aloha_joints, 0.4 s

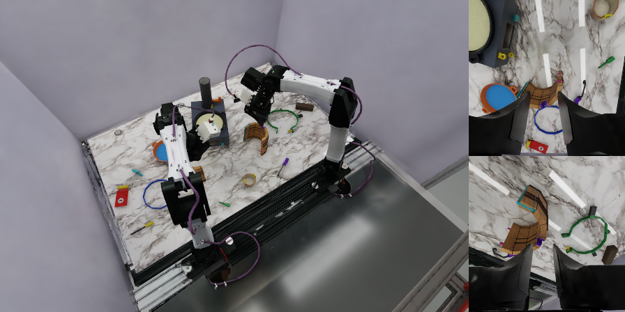R joints 25 103 95 -66 0 -18, 336 -152 154, 24 13 -96, 68 -73 7, 34. L joints -16 96 90 -73 31 77, 311 164 178, 2 -54 -84, -99 8 -8, 45. Camera -183 311 940, 45 -29 -85, -54 -84 0
[-0.272, 1.672, 1.573, -1.276, 0.545, 1.351, 0.54, 0.444, 1.794, 1.660, -1.157, 0.001, -0.316, 0.40]

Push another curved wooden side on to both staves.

[-0.215, 1.754, 1.626, -1.462, 0.536, 1.572, 0.55, 0.444, 1.794, 1.660, -1.157, 0.001, -0.316, 0.40]
